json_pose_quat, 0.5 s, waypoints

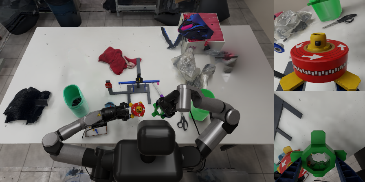R 293 -95 206, 21 24 -95, -78 -55 -31, 62. L 337 57 124, 29 -90 -34, -90 -14 -41, 44. Camera -125 43 1157, 51 0 -86, -1 -100 -1
{"right": {"position": [0.293, -0.095, 0.206], "rotation": [0.156, -0.878, 0.450, -0.040], "gripper": 0.062}, "left": {"position": [0.337, 0.057, 0.124], "rotation": [0.227, 0.538, -0.616, 0.528], "gripper": 0.044}}

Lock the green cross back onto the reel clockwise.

{"right": {"position": [0.301, -0.063, 0.206], "rotation": [0.182, -0.962, 0.173, -0.103], "gripper": 0.045}, "left": {"gripper": 0.020}}
